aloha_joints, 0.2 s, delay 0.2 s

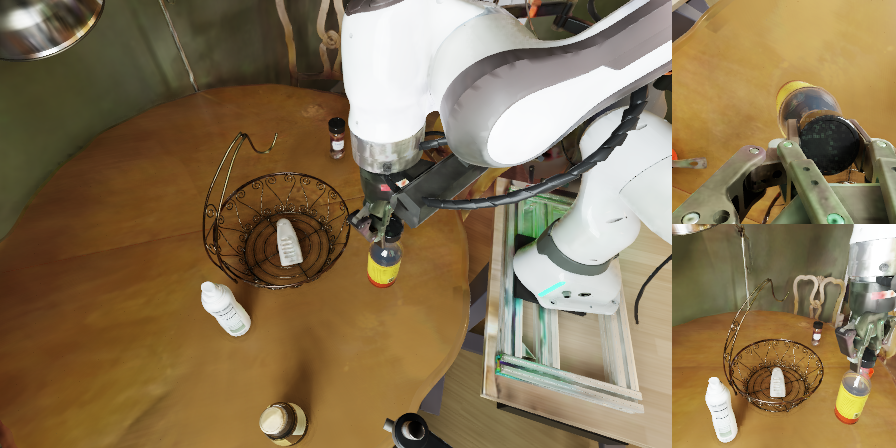R joints 33 -19 -12 -141 3 116 53, 366 167 265, -17 7 -98, 54 84 -3, 39. Camera 363 465 732, 16 -52 -84, -95 -30 0
[0.577, -0.338, -0.203, -2.457, 0.057, 2.018, 0.928, 0.44]

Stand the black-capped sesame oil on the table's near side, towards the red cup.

[0.513, -0.485, -0.260, -2.657, 0.006, 2.096, 0.842, 0.00]
